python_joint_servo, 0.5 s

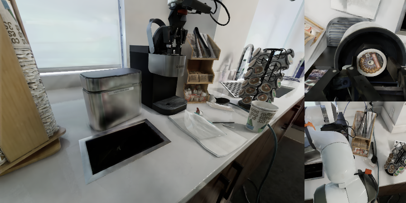R joints 3 29 5 -62 -3 93 0, 704 66 305, 2 0 -100, -12 99 -1, 52. Camera 270 487 329, 74 -53 -42, -57 -82 4
arm.servo_j([0.044, 0.509, 0.085, -1.084, -0.059, 1.624, -0.005])
arm.gripper.move(0.052)

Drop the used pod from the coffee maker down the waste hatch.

arm.servo_j([0.038, 0.480, 0.085, -1.163, -0.053, 1.694, -0.008])
arm.gripper.move(0.048)
